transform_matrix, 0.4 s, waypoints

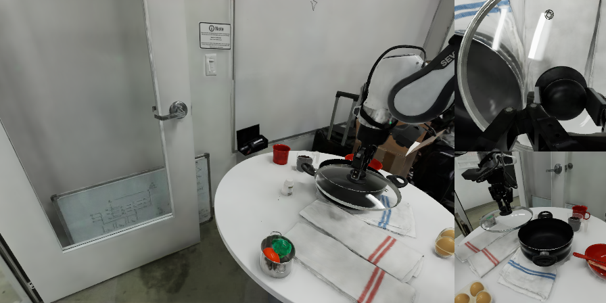R 564 33 207, 0 0 -100, -10 100 0, 46. Camera 329 711 578, 72 -52 -45, -58 -81 1
matrix: -0.995 -0.100 -0.001 0.564 -0.100 0.995 0.000 0.033 0.001 0.000 -1.000 0.207; gripper: 0.046

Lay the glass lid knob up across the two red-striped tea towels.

matrix: -0.995 -0.101 0.000 0.514 -0.101 0.995 0.005 0.096 0.000 0.005 -1.000 0.198; gripper: 0.005
